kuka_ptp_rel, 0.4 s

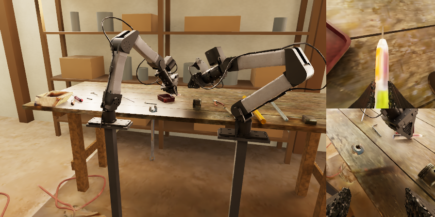R joints 59 42 30 -19 6 3, 162 -77 180, 53 68 -51, 79 -62 0, 59. L joints -32 106 69 -17 5 -23, 384 52 68, 43 -38 -82, -25 -92 29, 15. Camera -982 -178 435, 93 21 -32, 22 -98 0

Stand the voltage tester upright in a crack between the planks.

R: GRIP(58.9)
L: PTP_REL {A1 4.89, A2 -0.82, A3 5.69, A4 -14.68, A5 9.94, A6 -22.84}
L: GRIP(0.0)
